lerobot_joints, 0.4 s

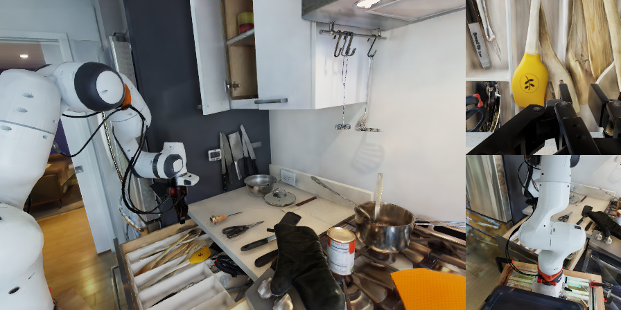R joints 6 26 12 -120 -6 145 42, 538 188 72, -5 2 -100, 34 94 0, 23. Camera -3 -570 566, 75 61 -24, 61 -79 -9
{"j1.pos": 6.4, "j2.pos": 25.8, "j3.pos": 12.3, "j4.pos": -120.5, "j5.pos": -6.0, "j6.pos": 144.5, "j7.pos": 41.5, "grip.pos": 26}

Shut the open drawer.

{"j1.pos": 10.7, "j2.pos": 18.3, "j3.pos": 13.9, "j4.pos": -133.4, "j5.pos": -6.3, "j6.pos": 150.8, "j7.pos": 48.5, "grip.pos": 25}
